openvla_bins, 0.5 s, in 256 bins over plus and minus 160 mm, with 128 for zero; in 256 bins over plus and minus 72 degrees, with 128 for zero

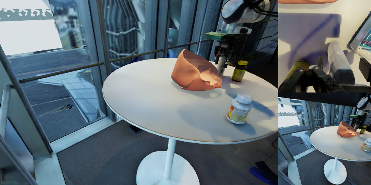R 471 -159 778, 3 87 50, -13 -49 86, 66. Camera 328, -3 -87 -50

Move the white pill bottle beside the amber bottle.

117 79 70 128 127 128 255
